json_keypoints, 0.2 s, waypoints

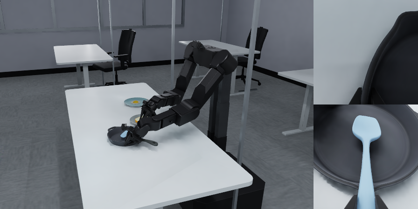R 508 92 77, 73 32 -60, 51 -84 17, 16. L 650 255 21, 63 -25 -74, -9 -96 25, 8. Camera 971 1696 796, -31 -89 -34, -94 33 0
{"right": {"points": [420.1, 53.6, 148.7, 498.6, 107.7, 73.6, 517.1, 77.3, 79.7]}, "left": {"points": [574.5, 284.9, 109.8, 648.4, 241.3, 24.7, 651.0, 268.6, 17.7]}}

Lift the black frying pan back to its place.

{"right": {"points": [422.8, 54.4, 138.0, 504.4, 100.7, 62.5, 514.6, 83.9, 65.9]}, "left": {"points": [575.4, 284.9, 112.1, 650.6, 245.5, 26.7, 652.5, 264.8, 21.8]}}
